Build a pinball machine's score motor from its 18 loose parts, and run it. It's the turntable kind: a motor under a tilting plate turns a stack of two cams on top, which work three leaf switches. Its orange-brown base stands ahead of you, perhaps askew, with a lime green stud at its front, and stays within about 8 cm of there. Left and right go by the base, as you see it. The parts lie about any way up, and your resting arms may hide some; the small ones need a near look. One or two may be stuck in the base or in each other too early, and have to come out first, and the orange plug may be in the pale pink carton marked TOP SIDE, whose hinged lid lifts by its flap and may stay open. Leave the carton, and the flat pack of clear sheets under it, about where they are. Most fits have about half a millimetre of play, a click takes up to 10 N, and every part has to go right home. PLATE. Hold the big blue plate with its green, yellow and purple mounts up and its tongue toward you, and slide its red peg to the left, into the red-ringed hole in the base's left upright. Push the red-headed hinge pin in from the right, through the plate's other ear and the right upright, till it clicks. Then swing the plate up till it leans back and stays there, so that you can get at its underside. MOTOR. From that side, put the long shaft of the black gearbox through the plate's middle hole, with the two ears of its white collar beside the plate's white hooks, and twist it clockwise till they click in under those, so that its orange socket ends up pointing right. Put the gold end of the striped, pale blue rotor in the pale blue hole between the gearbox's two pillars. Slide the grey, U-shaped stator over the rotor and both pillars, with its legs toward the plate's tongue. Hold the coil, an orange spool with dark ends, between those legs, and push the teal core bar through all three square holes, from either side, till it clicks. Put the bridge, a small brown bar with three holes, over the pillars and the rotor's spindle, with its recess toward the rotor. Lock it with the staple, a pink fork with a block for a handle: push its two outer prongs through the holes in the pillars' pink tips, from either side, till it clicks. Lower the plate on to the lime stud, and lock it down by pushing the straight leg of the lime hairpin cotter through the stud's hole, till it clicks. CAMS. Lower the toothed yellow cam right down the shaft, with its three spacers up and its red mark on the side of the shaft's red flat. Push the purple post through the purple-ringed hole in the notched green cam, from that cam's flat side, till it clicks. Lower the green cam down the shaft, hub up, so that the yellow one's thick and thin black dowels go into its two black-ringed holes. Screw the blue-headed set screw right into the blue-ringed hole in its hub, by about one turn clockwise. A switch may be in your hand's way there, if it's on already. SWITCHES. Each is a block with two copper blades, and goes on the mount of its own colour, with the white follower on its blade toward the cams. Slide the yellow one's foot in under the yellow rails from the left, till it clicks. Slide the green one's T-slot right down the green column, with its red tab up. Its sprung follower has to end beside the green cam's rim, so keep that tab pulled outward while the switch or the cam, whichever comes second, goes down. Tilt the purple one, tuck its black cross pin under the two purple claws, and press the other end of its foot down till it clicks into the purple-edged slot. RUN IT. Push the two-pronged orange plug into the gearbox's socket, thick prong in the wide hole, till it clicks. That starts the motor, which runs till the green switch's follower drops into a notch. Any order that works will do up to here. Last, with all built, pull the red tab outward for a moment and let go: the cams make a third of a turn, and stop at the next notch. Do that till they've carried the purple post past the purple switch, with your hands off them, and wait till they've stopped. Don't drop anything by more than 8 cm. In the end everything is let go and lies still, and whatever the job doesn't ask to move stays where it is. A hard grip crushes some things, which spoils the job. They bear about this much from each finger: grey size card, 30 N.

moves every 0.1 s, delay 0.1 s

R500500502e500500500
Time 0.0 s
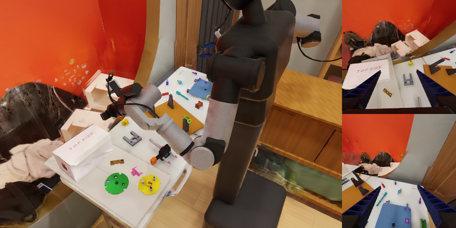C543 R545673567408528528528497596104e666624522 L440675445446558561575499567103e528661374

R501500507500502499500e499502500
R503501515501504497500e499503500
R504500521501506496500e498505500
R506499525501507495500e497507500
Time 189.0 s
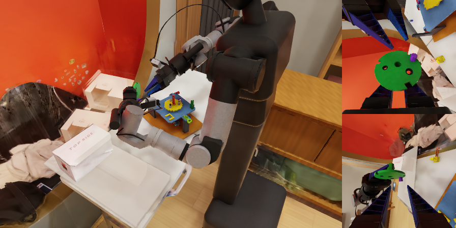C543 R473673469422542453513584553047e573633549 L455671468491528596489595471024e524660376

R494507498508488495500 L485502494487521535490
R489508502505497499500 L487499491490521534490
R499511495 L492498489493521532490
R501506498 L495496489495521531490
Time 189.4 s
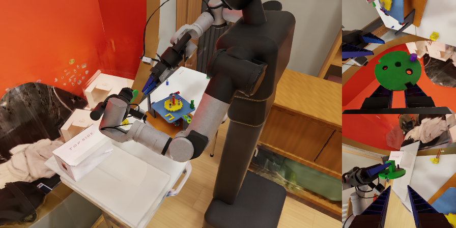C543 R470673468432551447509578562048e561612550 L450672465502542591435570470024e511654377

R502505499 L503498491498523533490
R503505499 L509499493500526534490
R503505499 L521508499501527533490
R503505499 L530515505501526533490
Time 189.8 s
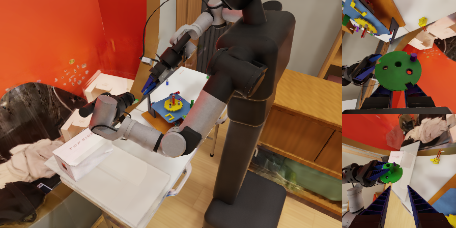C543 R470673468432551447509578562048e561612550 L453671462512547587404527499024e506650377

R502503499 L532519509500519522490
R501502499 L527517510499511513490
L518511509499506508490
L512507506499504504490
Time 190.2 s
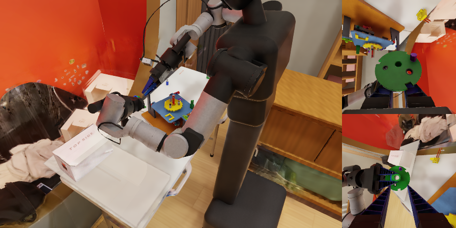C543 R470674468433551447510578562048e560612550 L464678466519552584403498523024e509653378

L505503503
L502502501
hold
hold
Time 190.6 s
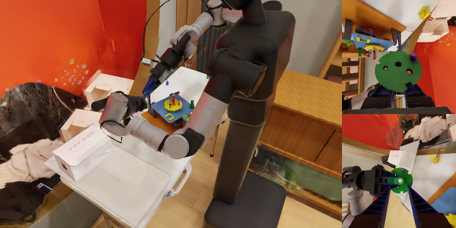C543 R470674468433551447510578562048e560612549 L466679467520553583403496526024e510653378

hold
R496503497
R492506493
R489508491
R488508491500501500500
R491506494
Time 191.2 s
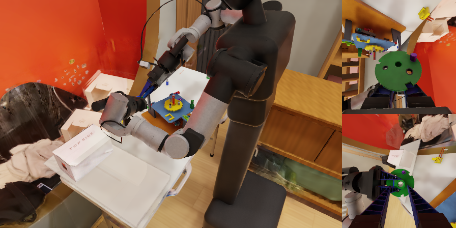C543 R467677465433551446510578562048e557614546 L466679467519553583403495526024e510653378

R493504497
R495501499
R498501499
R499499500501500500460
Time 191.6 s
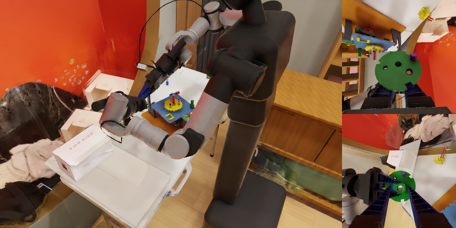C543 R465679463433551447510578562048e556615544 L466679467519553583403495526024e510653378

R499499500501500500460
R500499500500500500465
R500499500500500500467
R500499500500500500467
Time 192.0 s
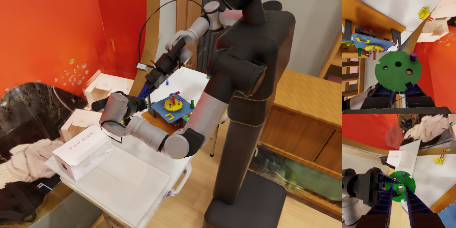C543 R465679463433552447510577562033e555615544 L466679467519553583403495526024e510653378

R500500500500500500467
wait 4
L500500500500500500514
L500500500500500500509
L500500500500500500507
hold
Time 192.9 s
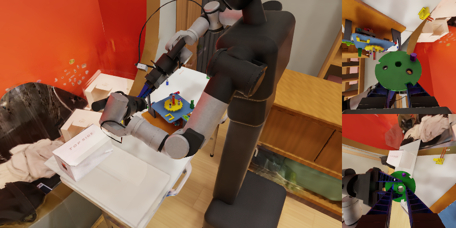C543 R465679463433552447510577563033e555615544 L466679467519553583403495526033e510653378

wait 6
L498496494
L497492488
L494488479
L494485474
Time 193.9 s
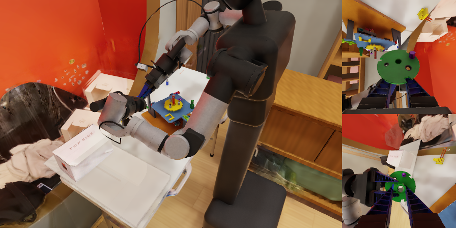C543 R465679463433552447510577563033e555615544 L466677464520552583403496526032e509652376

L493483470
L493483468
R505497512503499501490 L503494468499498488500
R511495524506499502490 L513506469497496476500
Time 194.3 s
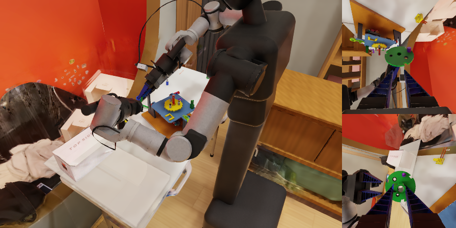C543 R465678464433552447510577563033e556614545 L464670452521552583403499526032e509648371

R524492538513497502490 L517515481496492468500e504491486
R537489542519495502490 L517517494496489465500e505494489
R547490534527490501490 L519522503495489463500
R555494521533485499490 L520521508495489463500
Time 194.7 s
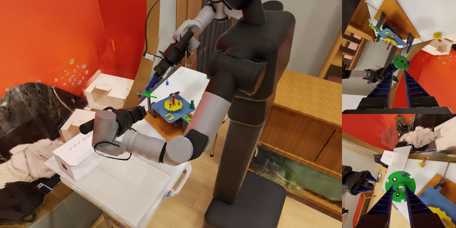C543 R477675479434561457505561579033e563602552 L471675446534543584411544513032e510646367

R561497514536479496490 L521521513495489462500
R562502514539476493490 L522521516494490462500
R544511509531482494490 L526522525494490460500e511512506
R527519502522487496490e480502482 L530523531494489459500e515515508
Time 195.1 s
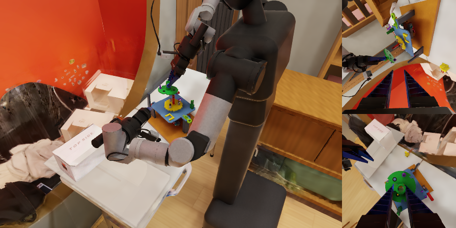C543 R500675486449583477481515597033e563582550 L480684452541529587449586496032e514651370

R512519501512494498490e486518494 L530521533495491466500
R503513496503498500490 L526514535498492473500
R500506498 L517507527500494484500
R500502500 L512504519500496491500
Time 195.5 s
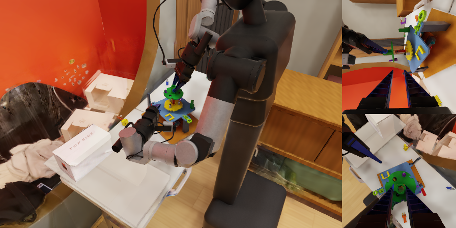C543 R505681486452587486473501596033e558584546 L491691466539515591494599486032e521657373

L504501509500498497500
L502501503
hold
hold
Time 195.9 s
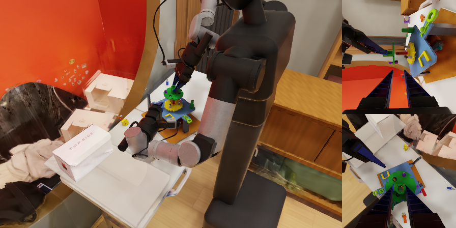C543 R505681486452587486473501596033e557585546 L493691469537513592499599487032e523659374

R500502500500499500490
R500503499500498500490
R500504499
R500506499
R500506499
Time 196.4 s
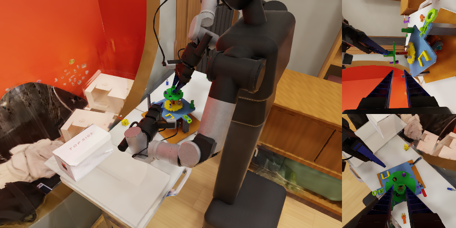C543 R505682486452587485472500596033e557586546 L493692469537513592499599486032e523659374

R500506500e500512503
R500506500e500514504
R500505499
R499501499
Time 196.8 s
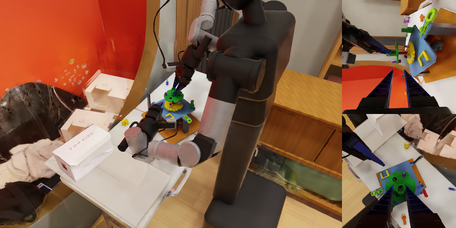C543 R505685486453587486472501596033e557589547 L493692469537513592499599486032e523659374

hold
hold
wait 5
R500505499
R500509500
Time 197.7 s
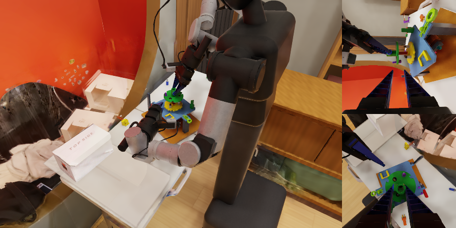C543 R505685486452587485471501596033e557590547 L493692469537513592499599486032e523659374

R501513501
R501513501
R501512501
R501510501e501515503
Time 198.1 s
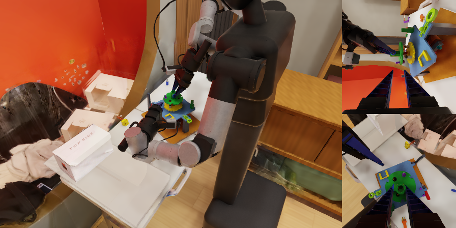C543 R504689486452587485471500596033e556594547 L493692469537513592499599486032e523659374

R502509501e502515503
R501507500
R500507500
R500508501
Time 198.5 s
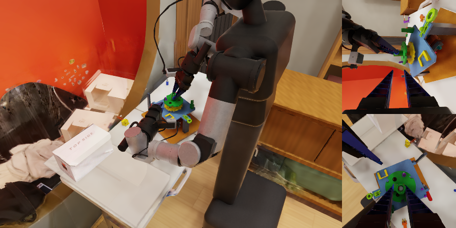C543 R505692486452587485471501596033e557598547 L493692469537513592499599486032e523659374

R502507501
R502504501
R501502501
R501501501
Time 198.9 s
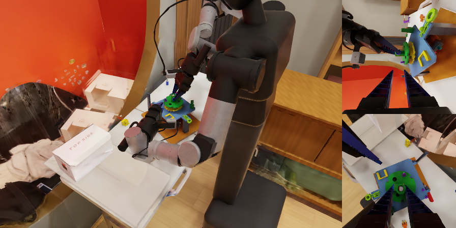C543 R505694486452586485471501596033e556599547 L493692469537513592499599486032e523659374

R501502501
R501501501e501505501
hold
hold
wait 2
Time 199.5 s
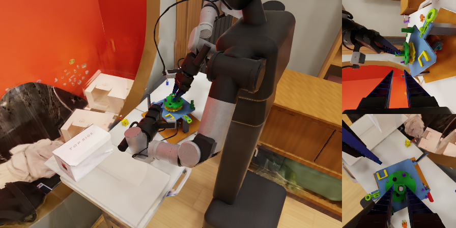C543 R504694486452587485471501596033e557600548 L493692469537513592499599486032e523659374

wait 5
R500500500
R500500500500500500514
R500500500500500500513
R500500500500500500510
R498498499
R498498499
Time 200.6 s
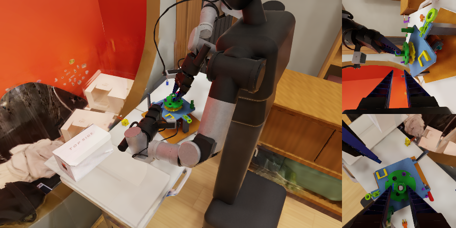C543 R505695486453587485472501596044e557600548 L493692469537513592499599486032e523659374

R498499499
R498499499
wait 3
R503493500
R506487502
R511482510500503500500
R514480517501505500500
R512487534501513499487
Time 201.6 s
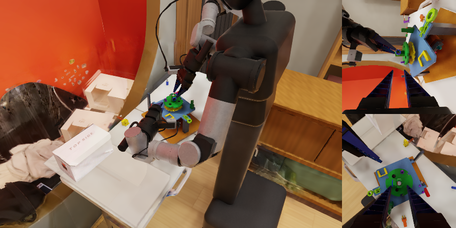C543 R508689489452587487474500597044e560597550 L493692469537513592499599486032e523659374

R509494548500520499487
R506507560499527498492
R504516563498531497500
R500526565498533495500
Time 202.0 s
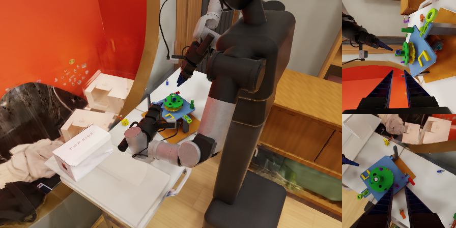C543 R510688508451587501505501600032e569595557 L493692469537513592499599486032e523659374

R497531563497532495500
R495537561497531496500e509525505
R494540559498530496500e504528502
R492541555499527497500
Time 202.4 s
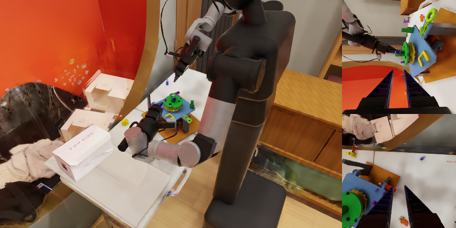C543 R509701534461590518549503587031e573602559 L493692469537513592499599486032e523659374

R490540555500525499500
R490539557502524500500
R488538558504522501500
R488529548505516502500
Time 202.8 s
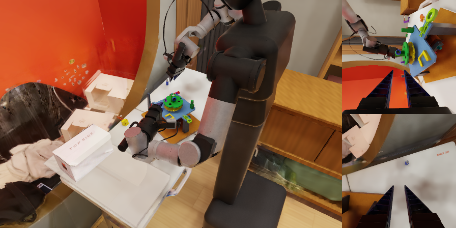C543 R503716556470590532576502565031e571613557 L493692469537513592499599486032e523659374

R491521540506512501500
R494514525504506501500
R497511515502503500500
R501507508
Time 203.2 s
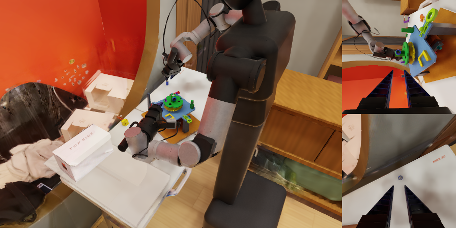C543 R499723569473587541584501554031e566620552 L493692469537513592499599486032e523659374

R502504502
R503502500
R503502499
R503502500
R502502500
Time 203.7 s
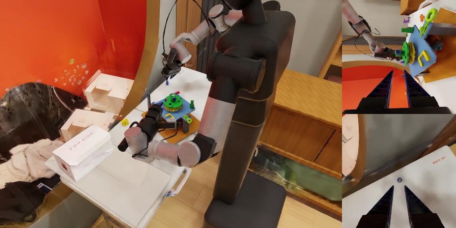C543 R499724570473587542585500553031e566621551 L493692469537513592499599486032e523659374

hold
hold
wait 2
R500502501500494500500
R500504503500488500500
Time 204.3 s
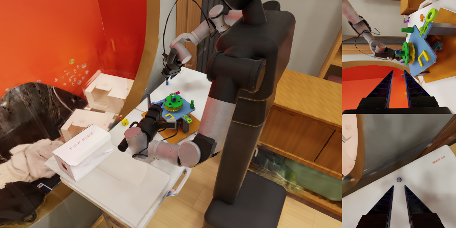C543 R499725570473587541584500555031e566621552 L493692469537513592499599486032e523659374

R500509508500484500500
R498513509500481500500
R498514510500490500500
R497513510
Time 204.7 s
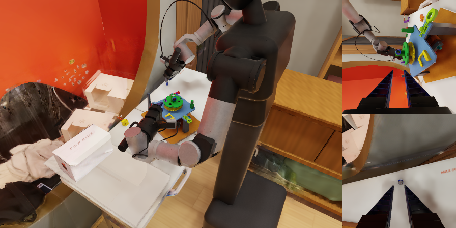C543 R498729572465587533569500573031e569622553 L493692469537513592499599486032e523659374

R495510504
R497507504
R499503503
hold
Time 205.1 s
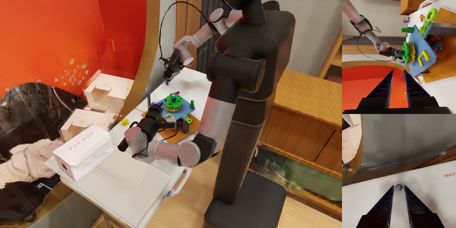C543 R497733574464587533569500573031e568625551 L493692469537513592499599486032e523659374

R499500501500499500468
R500500501500499500468
R500500500500500500482
R500500500500500500485
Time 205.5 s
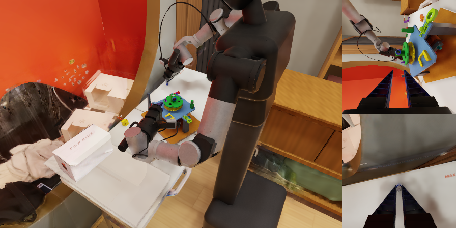C543 R497733575464587533568500573015e568625551 L493692469537513592499599486032e523659374

R500500501500500500485
R500500500500500500485
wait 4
R500491500
R500482500
R499463493492508501490
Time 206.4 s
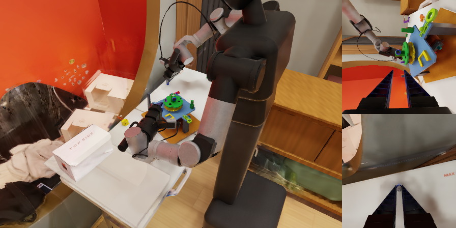C543 R498731574465588533568500573015e568623552 L493692469537513592499599486032e523659374

R500450484484515501490
R496443474478518501490
R497446464475519500490
R496449457475519499490 L498494501501499500500
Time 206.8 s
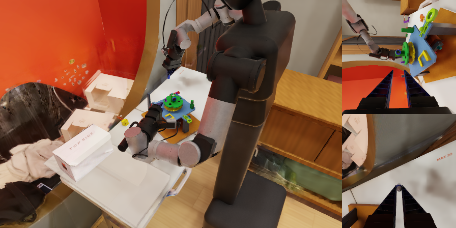C543 R499713566472594516583516554015e572612558 L493692469537513592499599486032e523659374

R496452454475518498490 L495487503502498500500
R495457450475516498490 L492479504504497500500
R495459449475515498490e505498503 L491475505505497500500
R495463445475513497490 L490473505505497500500
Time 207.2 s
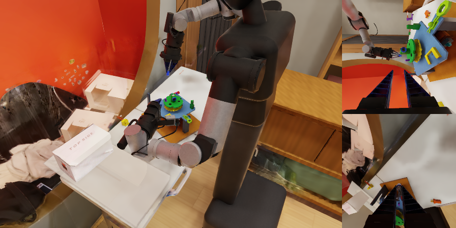C543 R499695545476596487594526522015e574606560 L491686471534509593499600490032e524659374

R494466444474513496490 L490473505505497500500
R493470442474512496490 L491477504505497500500
R493473442474511496490 L492480504504497500500
R492477440472509495490 L495485503503498500500
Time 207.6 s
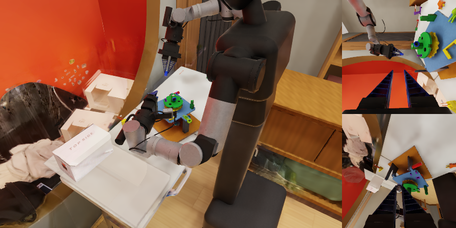C543 R496681521476587456597523494015e575608560 L487676473530503595499600497032e524659374

R490479438471509495490 L497489502
R489483438470508494490 L498495501
R488486438469507494490 L499498500
R487493449477505496490
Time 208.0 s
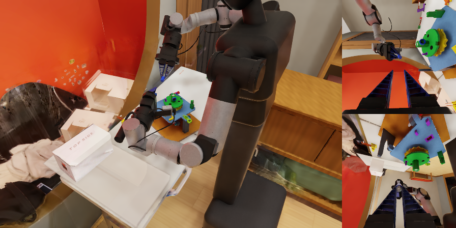C543 R493673495475562426596508475015e572617556 L486672473529501596499600499032e524659374

R487498460486503498490
R490498474494502500490
R494499484
R497500494
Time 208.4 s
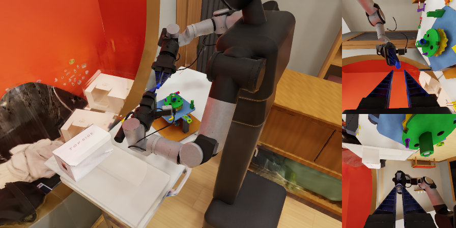C543 R488672480474549417595501470015e569626551 L486672473529501596499600499032e524659374

R499500497e499505497
hold
R499498500
hold
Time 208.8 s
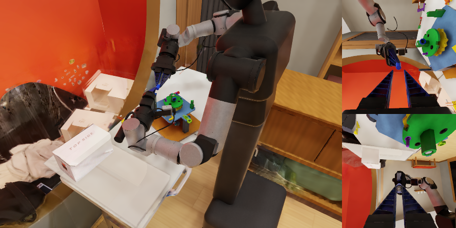C543 R488672479474549417595501470015e568627550 L486672473529501596499600499032e524659374

hold
L502500504501500500500
L503500508
L505500513
L505500514
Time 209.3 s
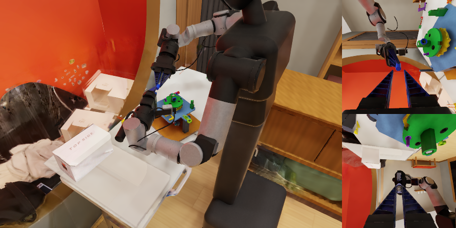C543 R488672479474549417595501470015e568627551 L486672475529500596499600500032e524659375

L505500511
L503500507
L502501504
L502501503
